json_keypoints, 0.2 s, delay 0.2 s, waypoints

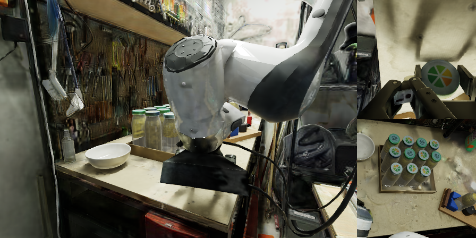R 449 80 24, 11 -56 -82, 98 19 0, 52. Camera 311 492 262, 46 -87 -19, -88 -47 -1
{"arm": {"points": [435.7, 148.0, 122.6, 413.4, 73.6, 24.4, 484.0, 86.9, 24.5]}}

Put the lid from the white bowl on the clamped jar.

{"arm": {"points": [435.0, 141.6, 153.6, 432.0, 71.9, 54.7, 463.3, 77.8, 54.7]}}
